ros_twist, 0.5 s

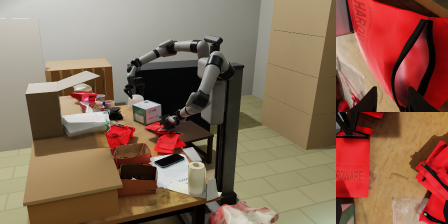R 431 -239 265, -18 47 -86, 93 36 0, 89. L 287 -142 61, 28 -73 -63, -21 59 -78, 27. Camera 880 1717 880, -30 -89 -34, -95 32 0

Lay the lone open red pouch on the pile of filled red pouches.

right_twist: {linear: {x: 0.000, y: 0.000, z: 0.000}, angular: {x: 0.00, y: 0.00, z: 0.00}}
right_gripper: {position: 0.090}
left_twist: {linear: {x: 0.006, y: -0.022, z: -0.016}, angular: {x: 0.00, y: 0.00, z: 0.00}}
left_gripper: {position: 0.028}
